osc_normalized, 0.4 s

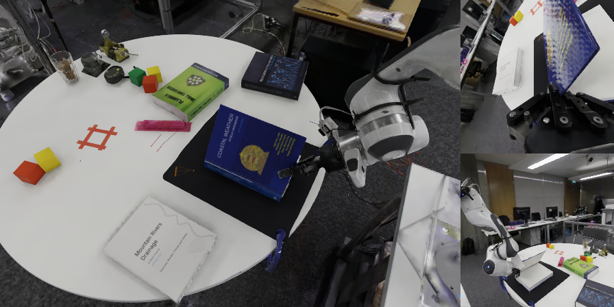R 501 -4 105, 74 40 -54, -3 -78 -62, 4. Camera 426 440 765, 29 -52 -80, -87 -49 0

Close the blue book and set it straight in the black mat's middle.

[0.000, 0.000, 0.000, 0.000, 0.000, 0.000, 1.00]
